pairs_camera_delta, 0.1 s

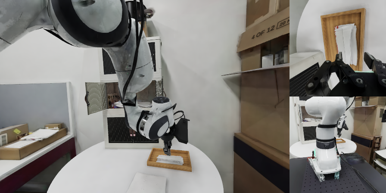R 137 295 662, 21 82 53, -27 57 -77, 56. Camera 463, -5 -100 -7

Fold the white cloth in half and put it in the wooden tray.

position x=-8 y=-6 z=-9 rotation rx=-0.3 ry=-0.4 rz=+0.1 grip=-1
